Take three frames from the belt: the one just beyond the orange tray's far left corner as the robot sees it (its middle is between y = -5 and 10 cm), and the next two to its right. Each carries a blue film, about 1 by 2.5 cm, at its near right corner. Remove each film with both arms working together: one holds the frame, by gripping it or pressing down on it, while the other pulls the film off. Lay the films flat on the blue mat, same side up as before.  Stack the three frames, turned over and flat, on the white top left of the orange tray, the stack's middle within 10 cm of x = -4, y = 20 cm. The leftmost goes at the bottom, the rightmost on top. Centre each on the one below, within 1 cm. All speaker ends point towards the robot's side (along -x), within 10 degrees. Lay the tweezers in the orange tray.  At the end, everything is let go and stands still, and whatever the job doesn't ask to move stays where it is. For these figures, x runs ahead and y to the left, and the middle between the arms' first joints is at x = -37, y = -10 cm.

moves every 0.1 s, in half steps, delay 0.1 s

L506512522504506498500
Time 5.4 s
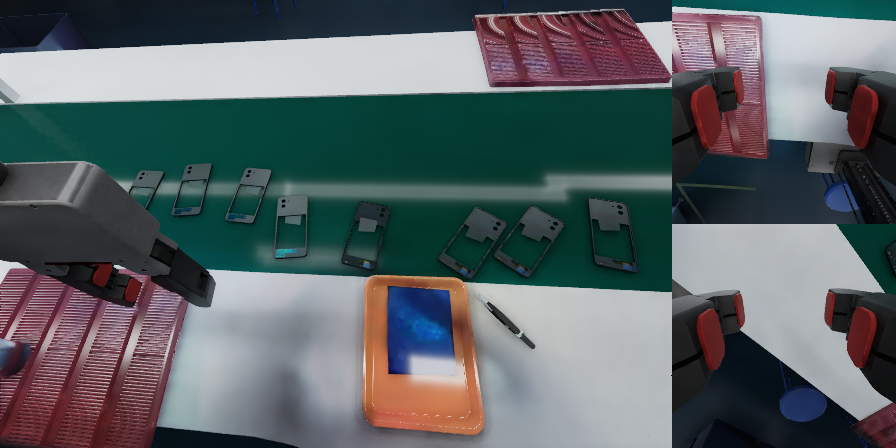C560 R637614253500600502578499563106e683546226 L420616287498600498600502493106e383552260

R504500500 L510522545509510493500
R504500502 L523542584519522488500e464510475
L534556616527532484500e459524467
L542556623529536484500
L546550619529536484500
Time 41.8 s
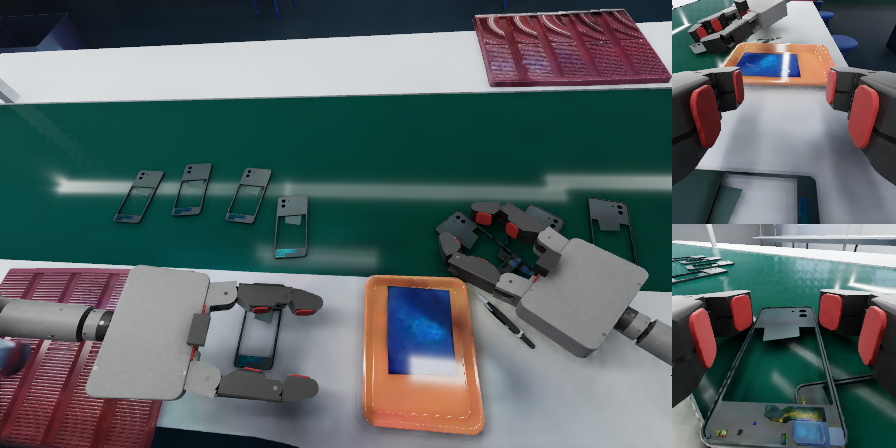C560 R551647329435523572574502567053e667593204 L476634270592539496494503400106e387604208

R502438506489500489500
R505448508493500491500e530398570
R505462508496500494500e513434541
R500482504
R502494502
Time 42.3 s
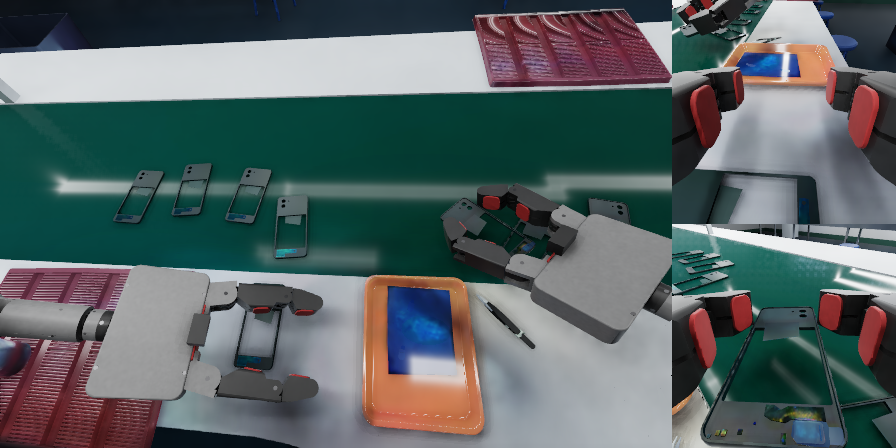C560 R551635331436532570574501567053e676570222 L476634270592539496494503400106e387604208

hold
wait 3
R475500484500494500500
R449498470500486500500
R419498447500476498500
R400494432500470498500
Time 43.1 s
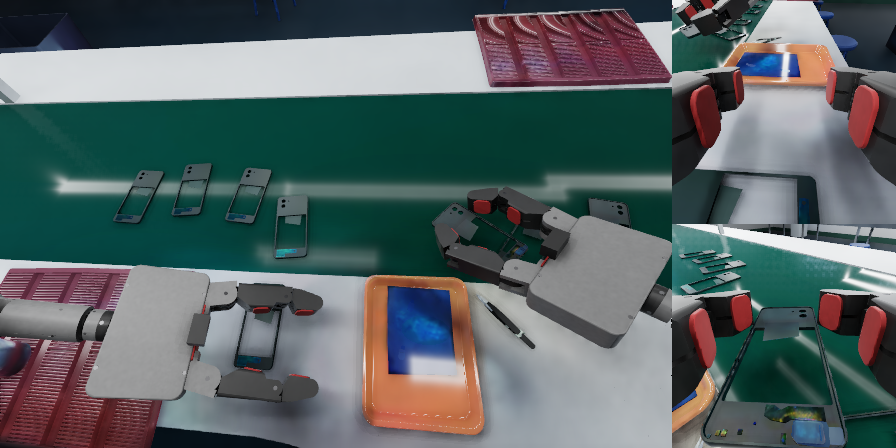C560 R544635326432533565570501572053e674568225 L476634270592539496494503400106e387604208

R395492419500466498500
R396492412500464500500
R398496404498462502500
R393496395499462506500
R396498386501460510500
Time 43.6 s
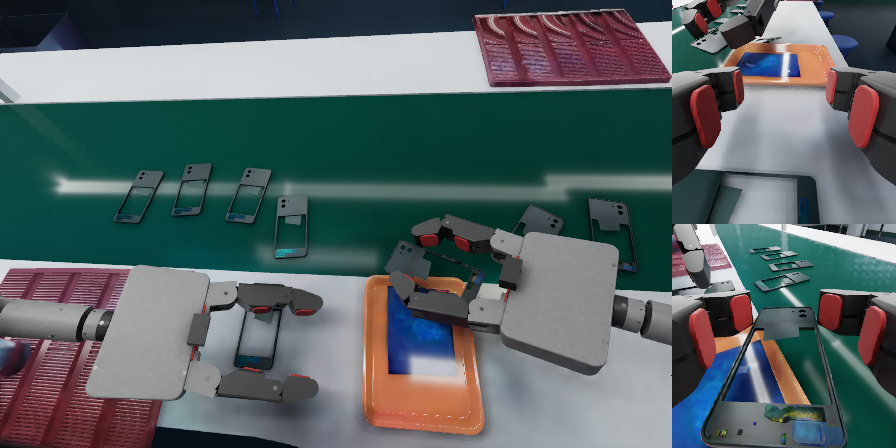C560 R517634304415533541544502590053e666563234 L476634270592539496494503400106e387604208

R402500382499460514500
R418502388499464514500
R431500395499468514500e453536508
R458510431501478512500e462536499
R477516460501488512500
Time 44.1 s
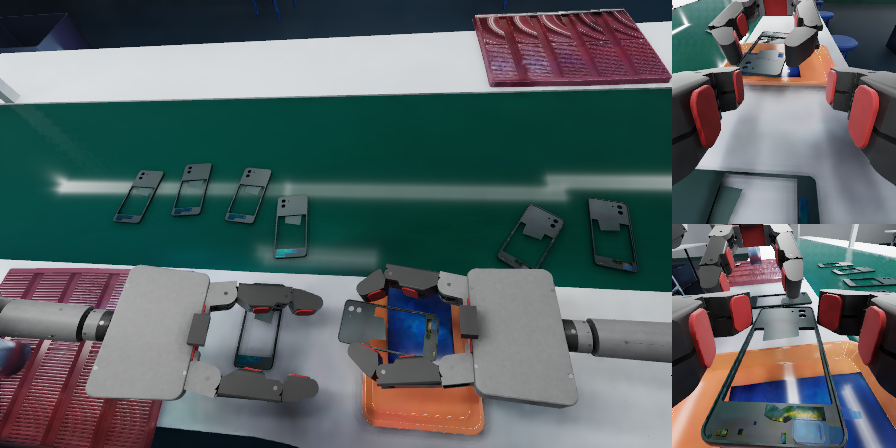C560 R495634275403521510511505599053e655573236 L476634270592539496494503400106e387604208

R493520483501496508500
R499518494501500506500
R500510498
hold
hold
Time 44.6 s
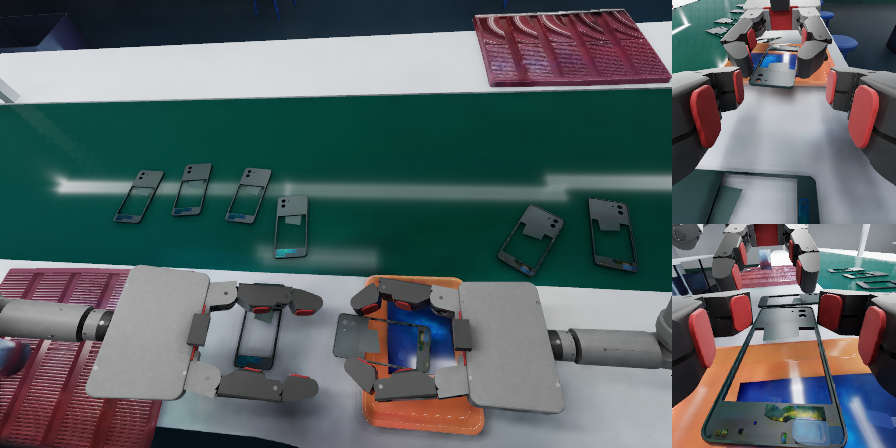C560 R494638273402517509510505599052e651580233 L476634270592539496494503400106e387604208

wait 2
R500504500496500500500
R500508502494500499500
R498510502
R498510502494500499500
R498504502496500500540
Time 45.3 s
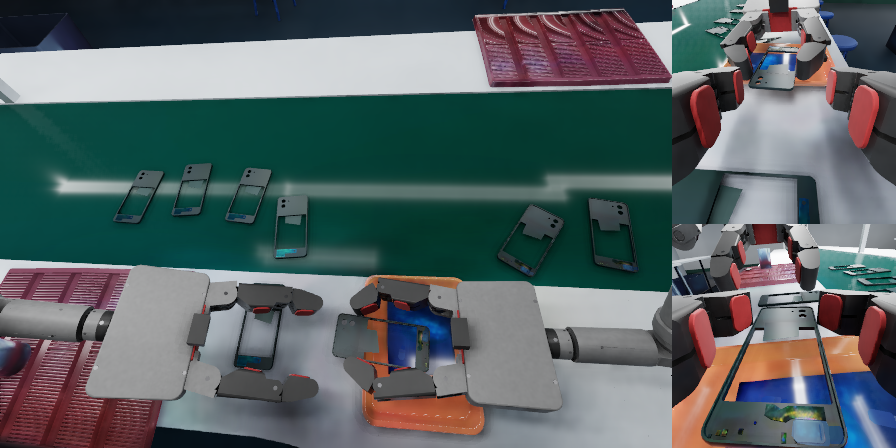C560 R494639274402517509510508599052e650580233 L476634270592539496494503400106e387604208

R500500500498500500540
R500500498500500500540
R500500500500500500522
R500498502500500500514
hold
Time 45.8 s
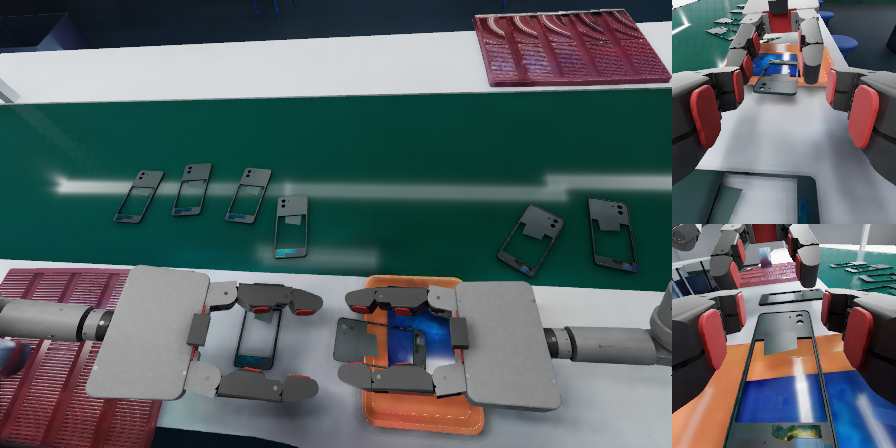C560 R494640274402517508510510599106e650580234 L476634270592539496494503400106e387604208

R500490500
R502480500
R526462498
R548448498
R554452499
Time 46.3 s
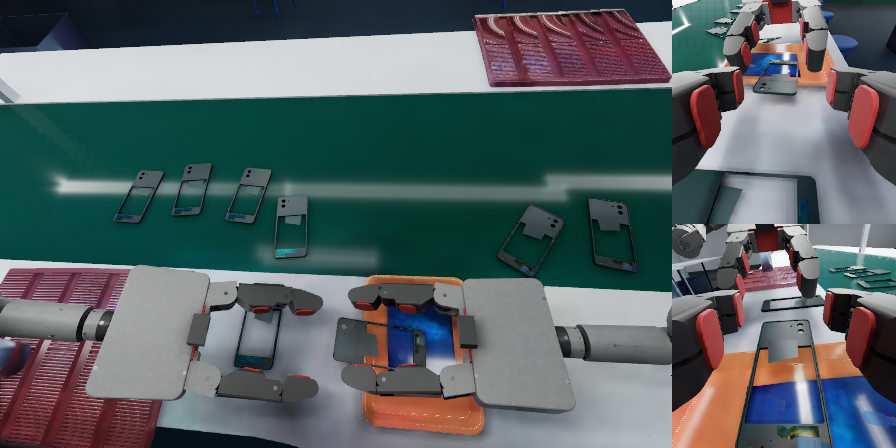C560 R498632273402517508510510599106e655576234 L476634270592539496494503400106e387604208

R550460500
R530480499
R510496503
hold
hold
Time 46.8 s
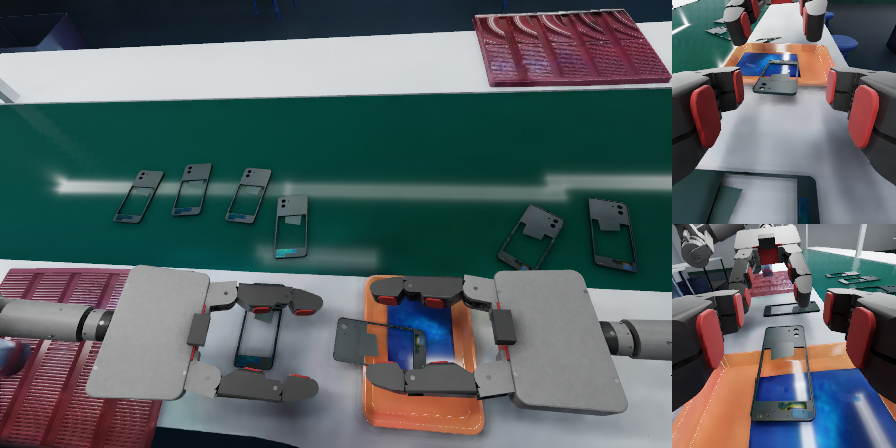C560 R505627273402517509510509599106e663569233 L476634270592539496494503400106e388603210

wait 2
R502496496488504499500 L507510507500504500500
R503494494476508500500 L513522517500510500500
R505490494458514500500 L526532522502514500500
R507488491444518499500 L534540525502516500500
R507484487432522500500 L543534514500510500500
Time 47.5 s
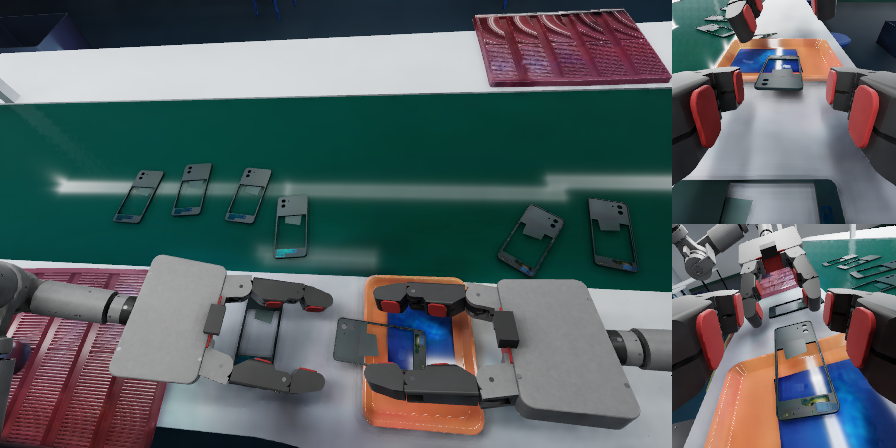C560 R506625271403521511519538591106e666564234 L481641274591539488485504401106e390603217

R509486487426524500500 L550526502
R509486487428522500500 L540518495500502500495
R509486489434520498500 L528514496500500500495
R509486489432522498500 L514506499500500500489
R509486487426524498500 L504500500500500500489
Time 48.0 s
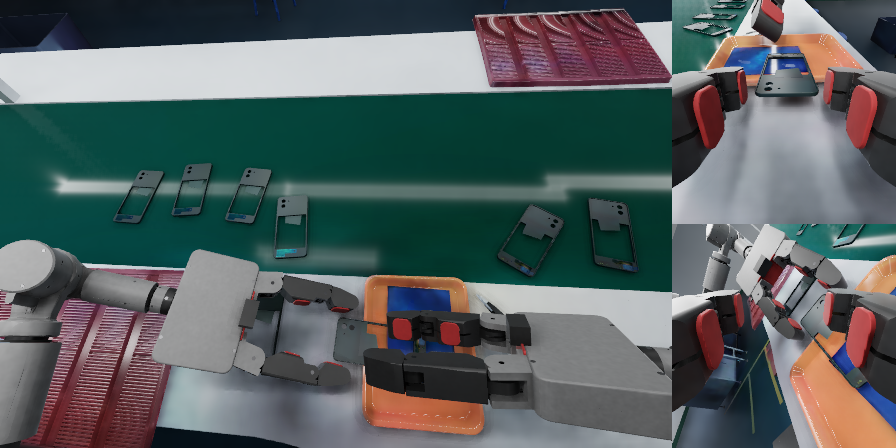C560 R508622267406530514533584544106e667549238 L490644274591539487484505401081e395604221

R509488489430522500500 L500500500500500500489
R507488489438520499500 L500500500500500500489
R505492490454514500500 L500500500500500500489
R503494494468510501500 L500500500500500500489
R502498496484506499500 L500500500500500500489
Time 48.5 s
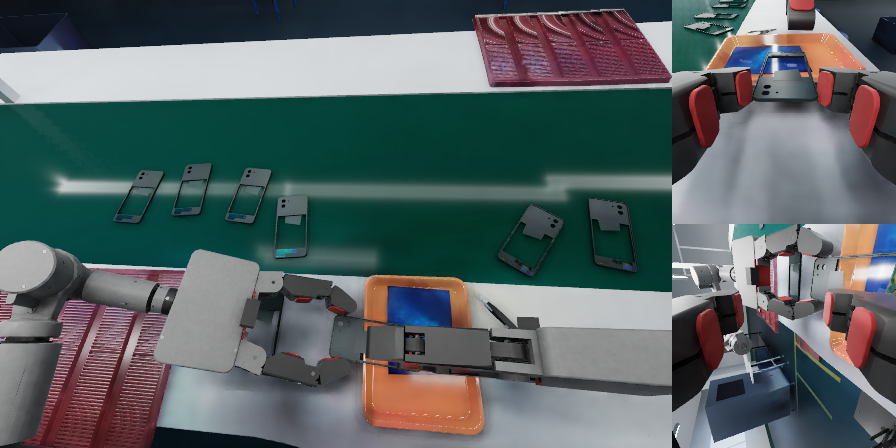C560 R510619264408537512537593495106e665535242 L490644275591539487484505401067e395604221

Re492486505 L500500500500500500489
L500500500500500500489
L500500500500500500495
L500500500500500500495
L500500500500500500495
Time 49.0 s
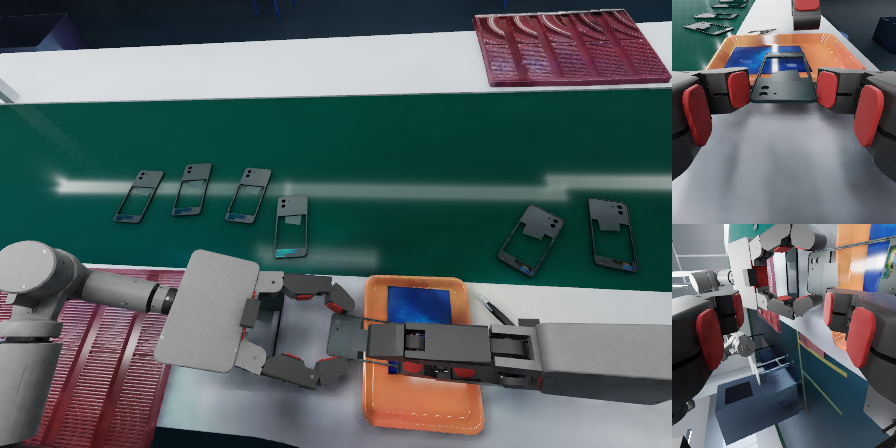C560 R510619264408538511537592490106e664533243 L490644275591539487484505401057e395604221

L500500500500500500505
hold
R500510500 L498496500
R500518502 L494492501
R500526500 L480490498500500504500
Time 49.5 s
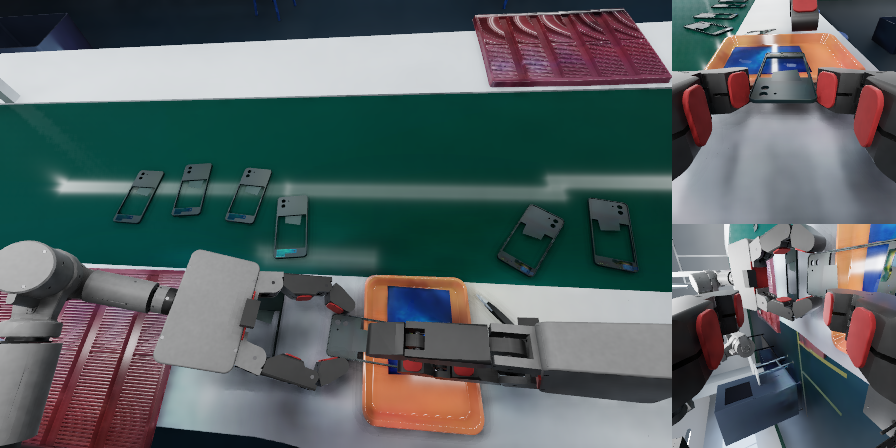C560 R510621265408538512537592490106e664535243 L490644274591539487484505401057e394603221

R500530498 L468488497501500508500
R500526498 L470492499501500508500
R500522500 L476494498502500506500
R500512500 L486496499
L496498500
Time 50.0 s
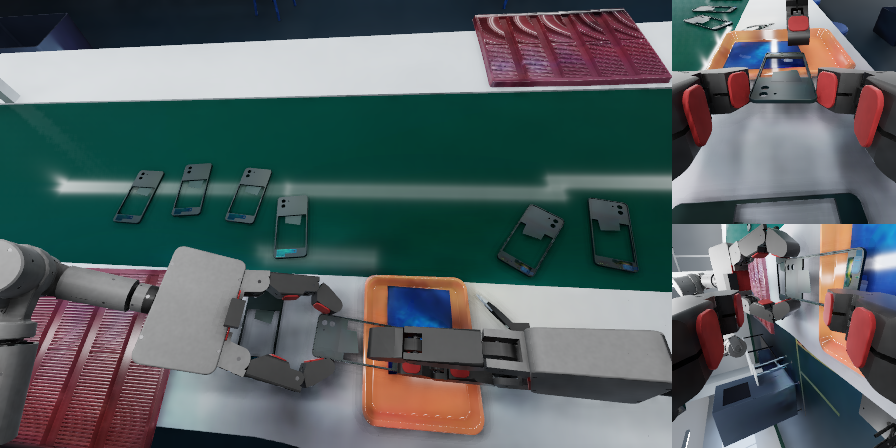C560 R510627264408538512537592490106e663539243 L484642274589544487483505402057e391602220

hold
hold
R496504504
R495510510
R493514515
R493514515
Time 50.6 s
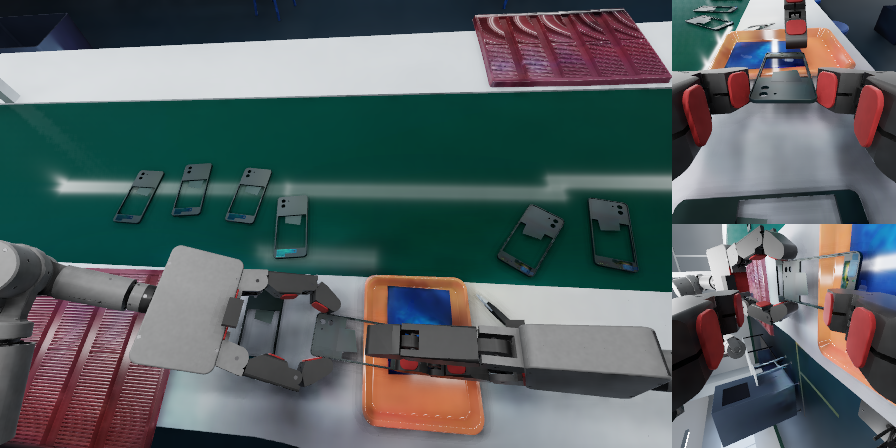C560 R509628266408538512537592491106e662540244 L484642274589544488484505402057e391602220

R497510512
R499506512
R501502512
R501500514
R503502514
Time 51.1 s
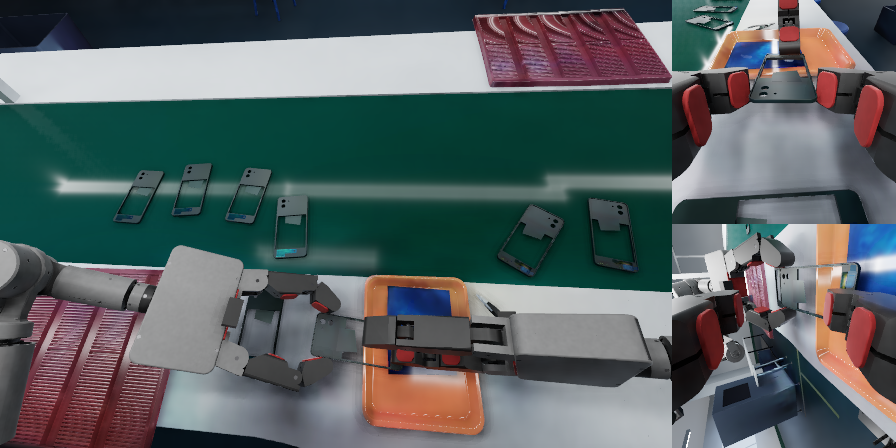C560 R508630269408537511536593490106e659541245 L484642274589544488484505401057e391602220

R503500514
R503502514
R501500514
R501498512
R503498512
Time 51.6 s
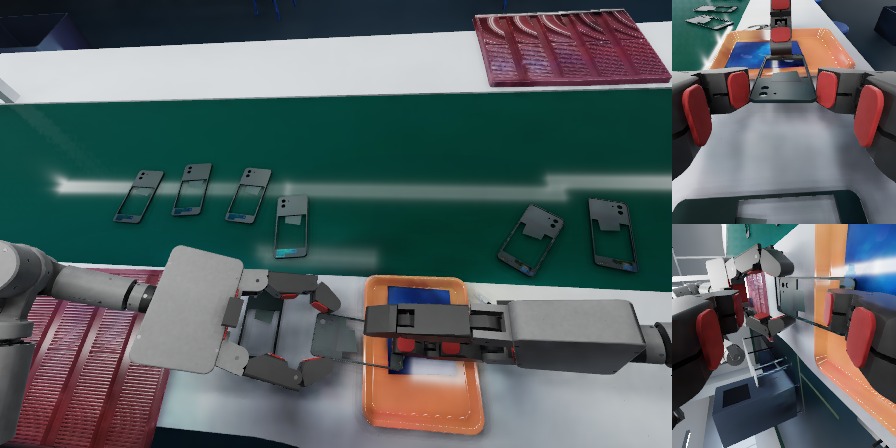C560 R509630273408538512537592490106e658539246 L484642274589544488484505401057e391602220

R503496512
R503496514
R503492510
R502488506
R502482504
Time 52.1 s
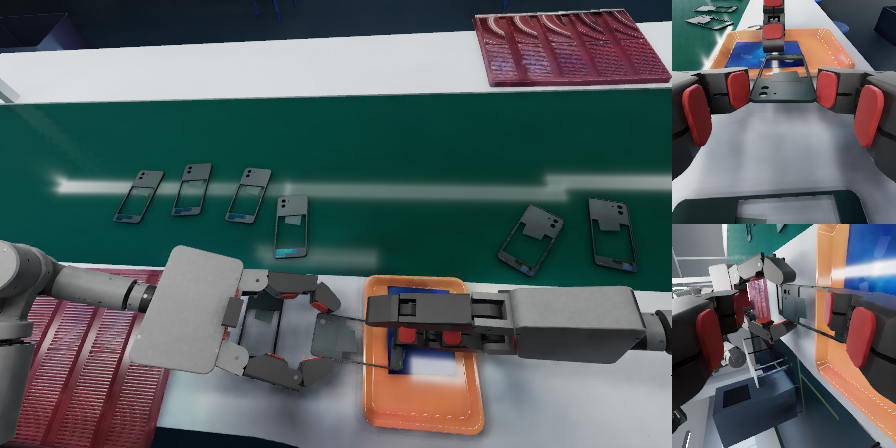C560 R510629276408538512537592491106e657537246 L484642274589544488484505401057e391602220

R504480502
R502488500
hold
hold
hold
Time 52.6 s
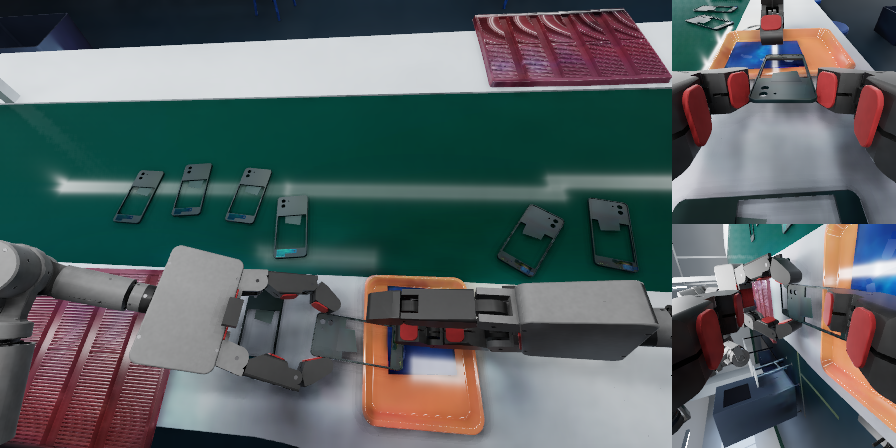C560 R510626276408538511537592491106e658533246 L484642274589544488484505401057e391602220

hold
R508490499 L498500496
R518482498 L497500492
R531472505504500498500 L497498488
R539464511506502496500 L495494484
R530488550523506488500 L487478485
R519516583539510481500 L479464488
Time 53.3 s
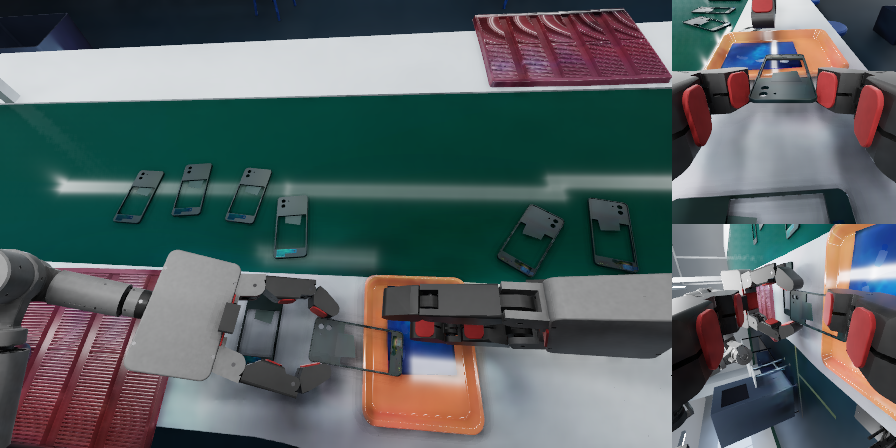C560 R516620278409540514539592495106e661529244 L482640271589544487483505402057e390602219

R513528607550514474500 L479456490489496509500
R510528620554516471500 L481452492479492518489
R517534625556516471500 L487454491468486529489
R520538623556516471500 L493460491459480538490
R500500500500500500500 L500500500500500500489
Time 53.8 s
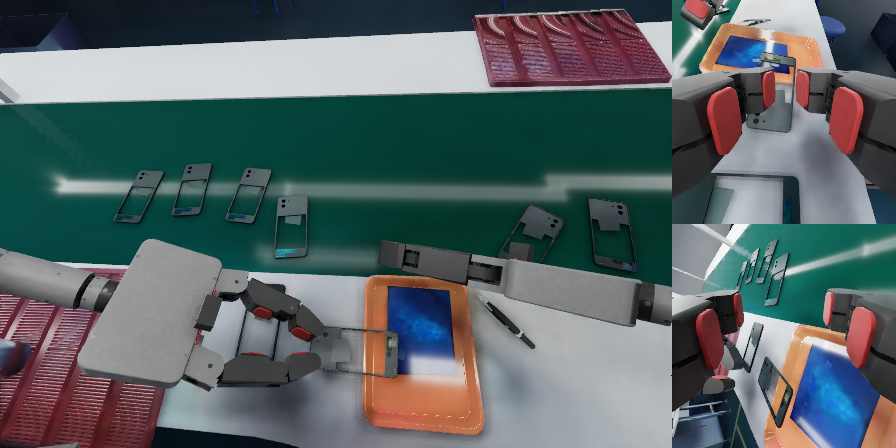C560 R520627307424546545561574528106e663540242 L478629268582555484492483402022e385598222

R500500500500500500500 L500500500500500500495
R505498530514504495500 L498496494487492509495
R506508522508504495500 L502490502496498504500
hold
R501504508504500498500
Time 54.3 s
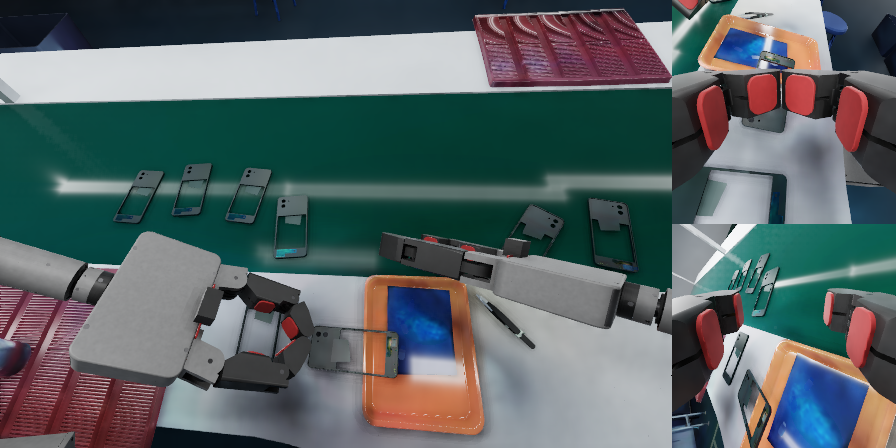C560 R521629310426546549564571530106e663548241 L478628268581557484495479402001e385596226

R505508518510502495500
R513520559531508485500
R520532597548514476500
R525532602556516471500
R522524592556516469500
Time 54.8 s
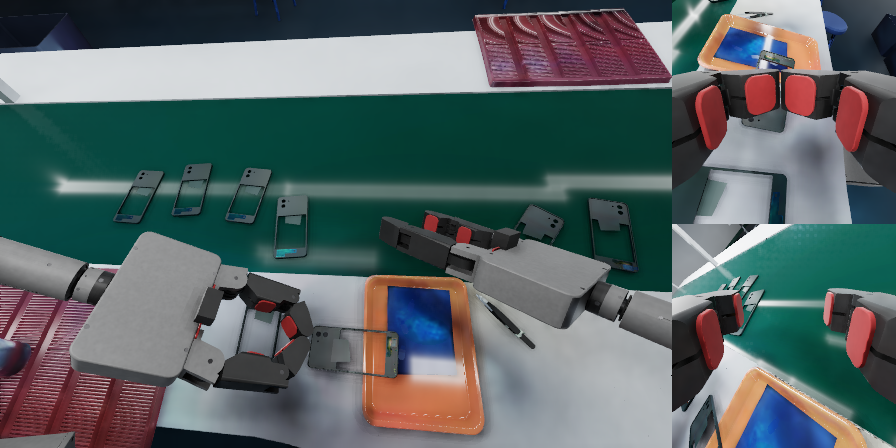C560 R524633325435540565574553542106e658563238 L478628268581557484495479402001e385596226

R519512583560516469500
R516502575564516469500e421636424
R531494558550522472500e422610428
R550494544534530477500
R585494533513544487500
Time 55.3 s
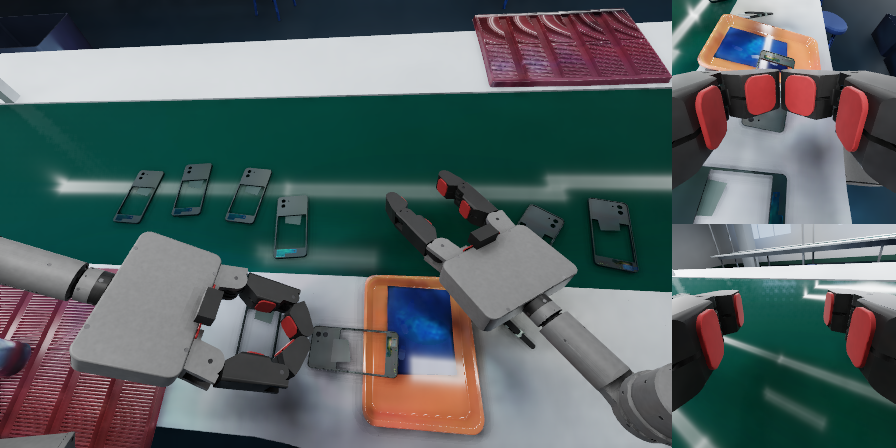C560 R532636345457517589591508542106e640593225 L478628268580557484495479402001e385596226

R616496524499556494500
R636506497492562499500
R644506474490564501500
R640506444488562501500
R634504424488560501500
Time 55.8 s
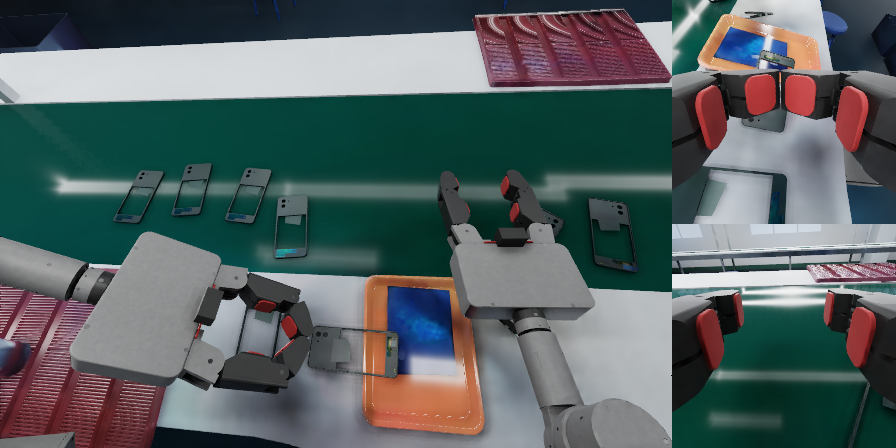C560 R564635346508520598600503491106e620601216 L478628268580557484495479402001e385596226

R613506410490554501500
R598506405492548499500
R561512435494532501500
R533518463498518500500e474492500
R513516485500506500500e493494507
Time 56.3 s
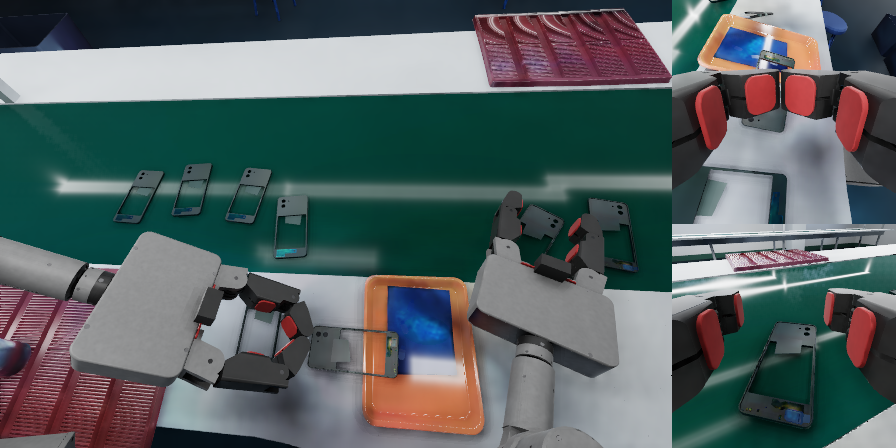C560 R589637327546526585588501453106e604602210 L478628268580557484495479402001e385596226

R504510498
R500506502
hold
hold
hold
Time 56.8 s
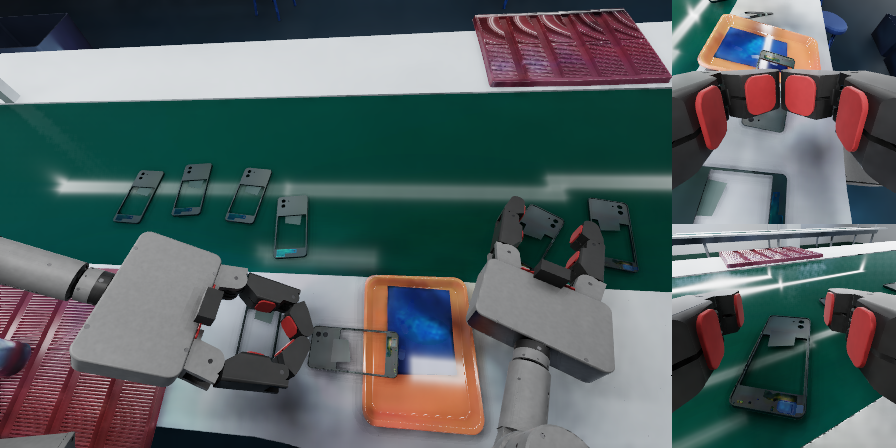C560 R590640326547527584587501451106e603602210 L478628268580557484495479402001e385597225

hold
L500504500503500494540
L500508502507502487540
L500512504510502481540
L502514506514502475540
L502518506516504471540
L503518508515504469528
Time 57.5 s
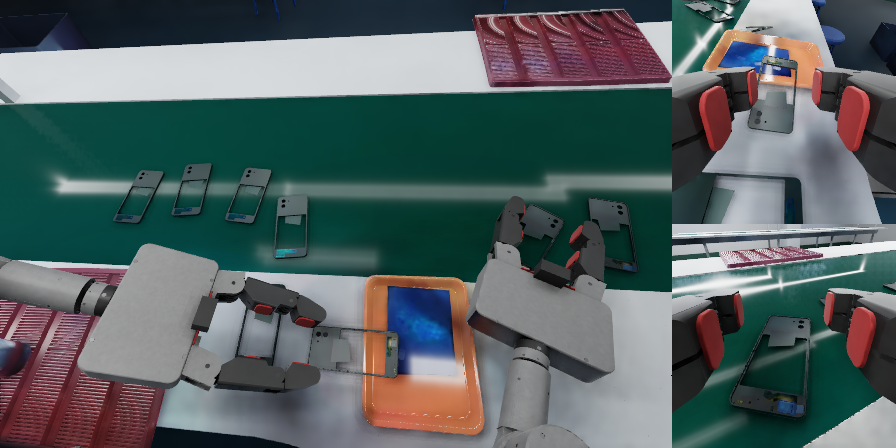C560 R590640326547527584587501451106e603602210 L478631269588546487490490401087e386600219

L503518508515504469514
L505518508514504473500
L506518503509502483500
L506520501503500492500
L504516502
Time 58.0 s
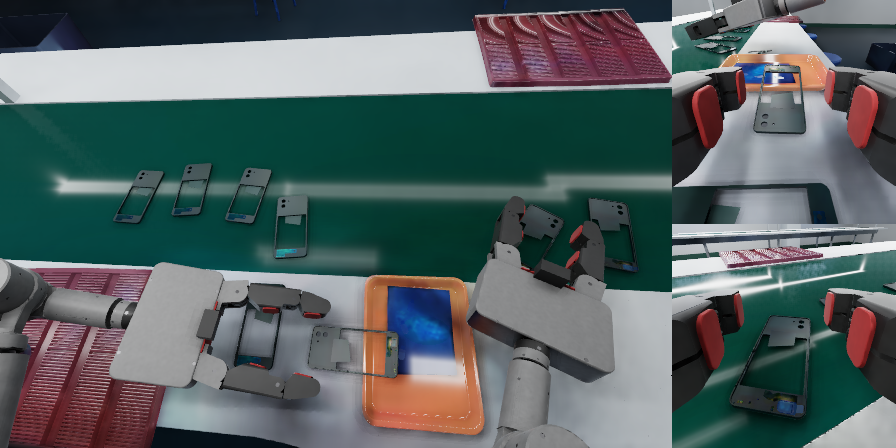C560 R590640326547527584587501451106e603602210 L479637270596526488486503401106e390602217

L504512500
L502506500
hold
hold
hold
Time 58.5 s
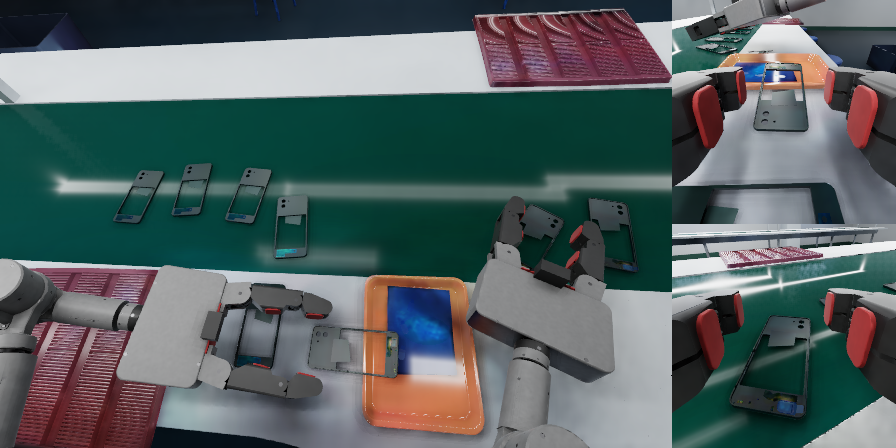C560 R590640326547527584587501451106e603602210 L479638270596526488487504401106e391603218

L506508501
L510516501500502498500
L518526500499502494500
L522532502499502492500
L518530502
L512524503500500496500
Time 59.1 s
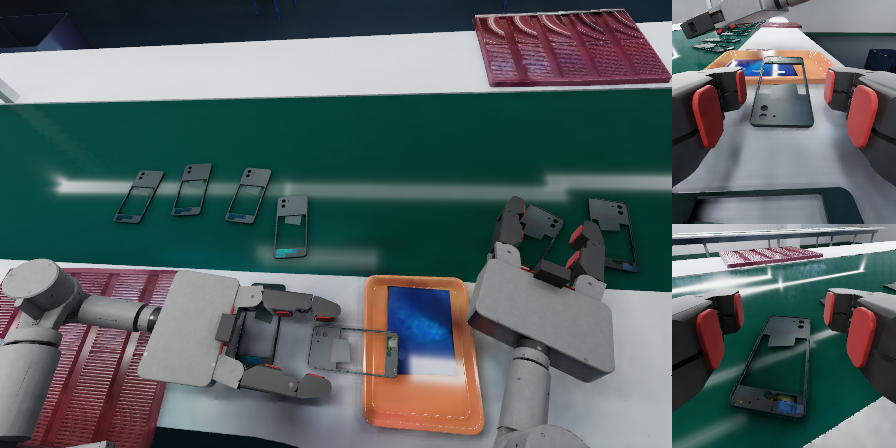C560 R590640326547527584587501451106e603602210 L483645270597522487486504401106e393603221

L506516501500500498495
L502510500500500500495
L500504502500500500489
L500502500500500500489
L500502500500500500489
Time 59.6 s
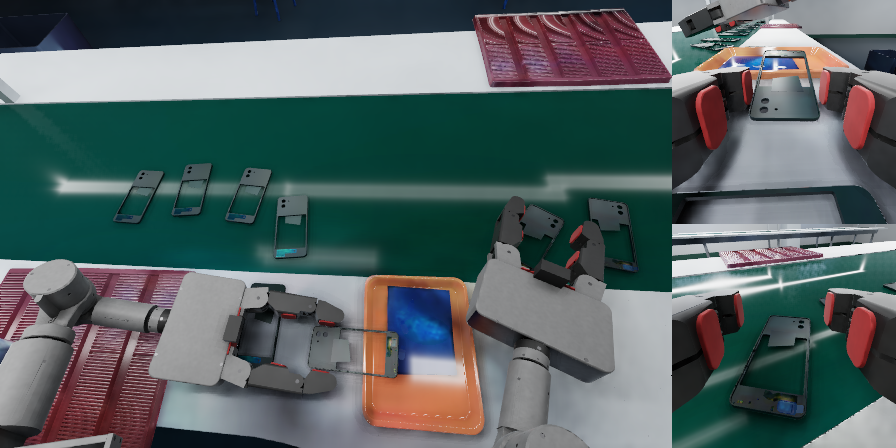C560 R590640326547527584587501451106e603602210 L484647271597521487486505401072e394602223

L500500500500500500489
L500500500500500500489
L500500500500500500489
L500500500500500500489
L500500500500500500489
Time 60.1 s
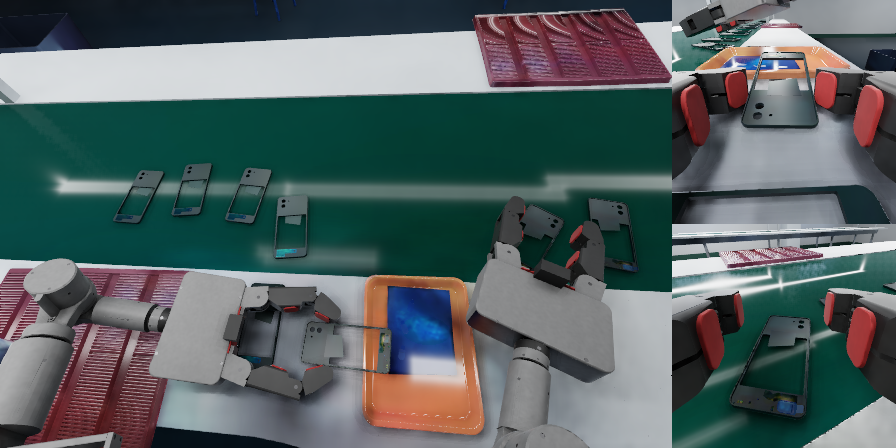C560 R590640326547527584587501451106e603602210 L484647271597521487486505401055e394602223

L500500500500500500495
L500500500500500500495
L500500500500500500495
L500500500500500500505
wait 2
L500498500
L500494500
L498486500
L496480500
L496474500
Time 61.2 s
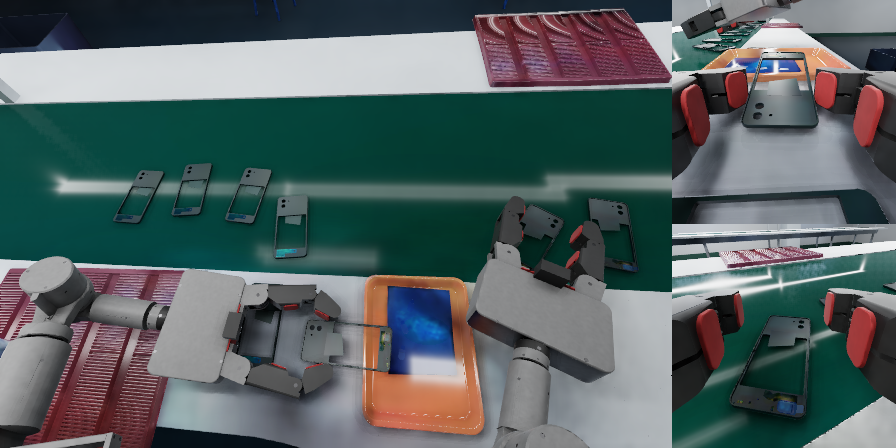C560 R590640326547527584587501451106e603602210 L484645271597521487486505401055e394602223

L494472501
L494476501
L496484500
L498492500
hold
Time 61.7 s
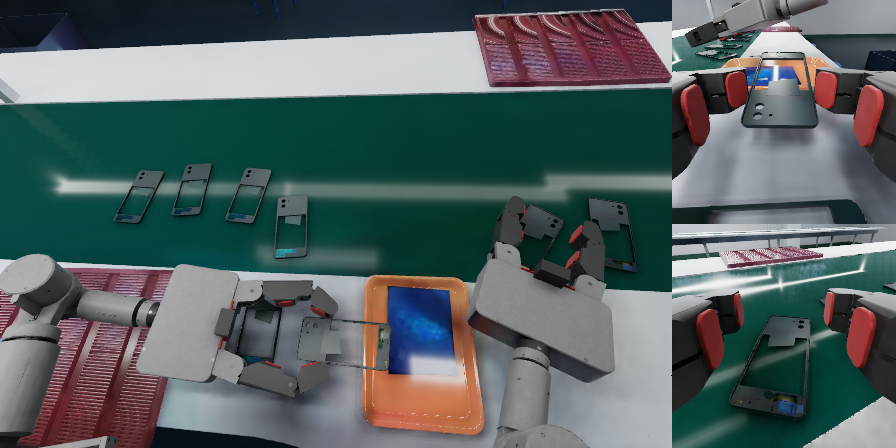C560 R590640326547527584587501451106e603602210 L483640272597521487485505401055e393602222

hold
hold
L494494501
L490488503
L486480501489498509500
L484474497477496518500
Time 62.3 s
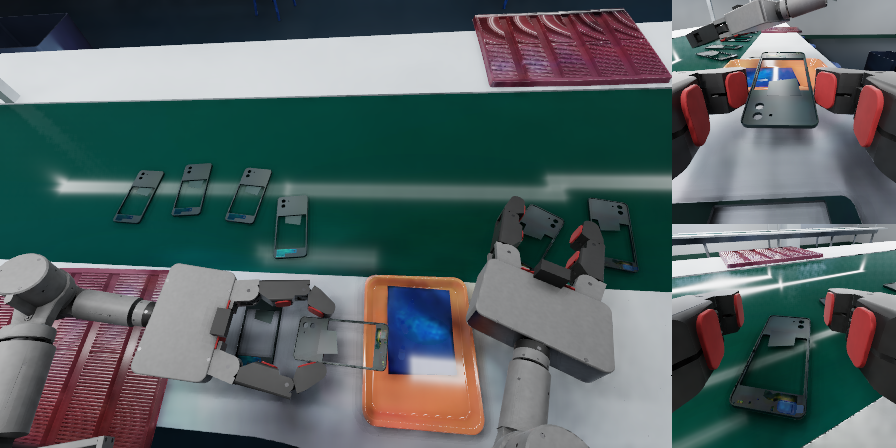C560 R590640326547527584587501451106e603602210 L482639271597522487486503401055e392602222

L487474493466494529500
L493476491455492538500
L495476490451490540500
L495476492451490540500
L495476492453492542500
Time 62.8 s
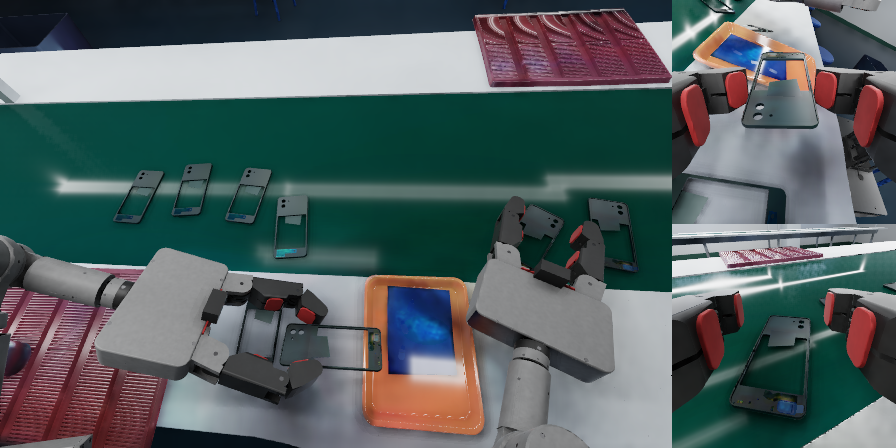C560 R590640326547527584587501451106e603602210 L480631269587545479500459409055e388597227

L495474492453492542500
L495474492453492542500
L496474494451492540500
L496476494455492538500
L496476494457492538500
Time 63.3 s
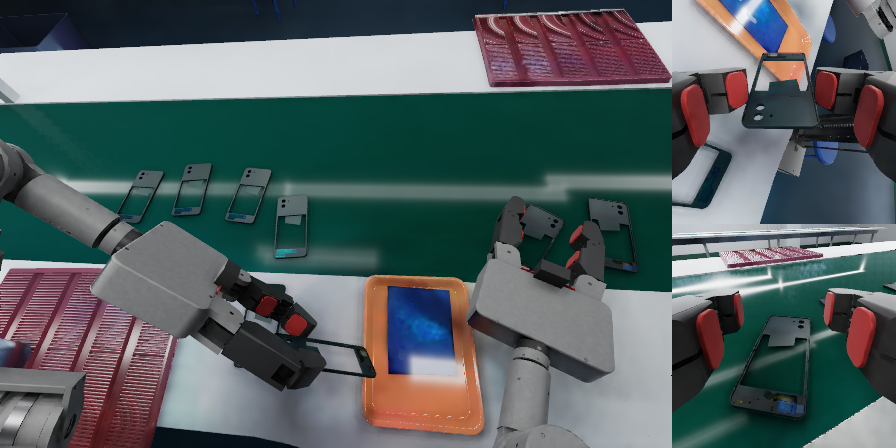C560 R590640326547527584587501451106e603602210 L478626266570561462525430433055e390583246

L496478494455492538500
L498478494453492540500
L497484490460490546500
L495488488468488549500
L495496486484484553500
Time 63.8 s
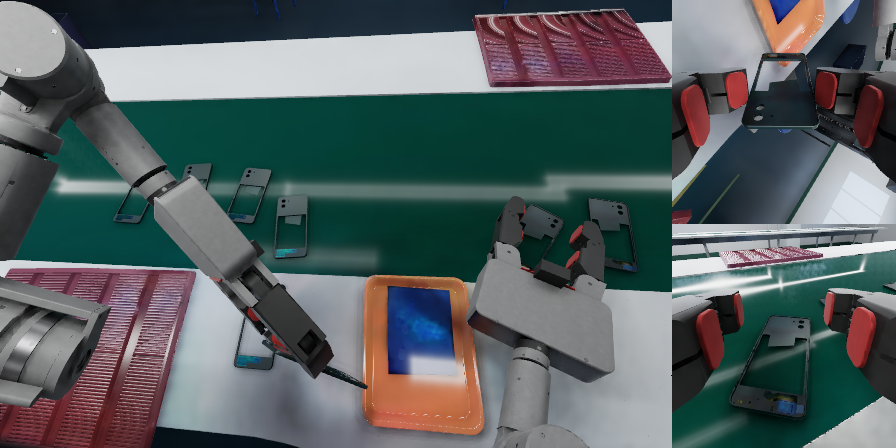C560 R590640326547527584587501451106e603602210 L477621264550565442558426467055e403565265

L495500486495484561500
L493504485499486562500e550454524
L493504485501486562500e564448523
L495508482501486562500
L495512482501486560500
